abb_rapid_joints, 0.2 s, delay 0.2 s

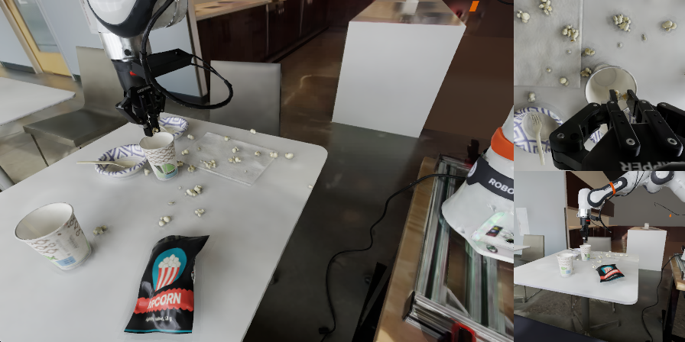R joints 9 45 11 -75 -7 119 10, 709 225 151, -2 3 -100, -17 99 4, 22. Camera 173 530 447, 46 -64 -62, -82 -57 -3
MoveAbsJ [9.0,45.3,11.2,-74.7,-7.1,119.2,9.7], vmax, fine, tool0;
g_MoveTo 21.9;

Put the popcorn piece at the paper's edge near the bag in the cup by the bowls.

MoveAbsJ [10.0,47.5,10.2,-72.0,-8.7,118.4,10.4], vmax, fine, tool0;
g_MoveTo 21.8;
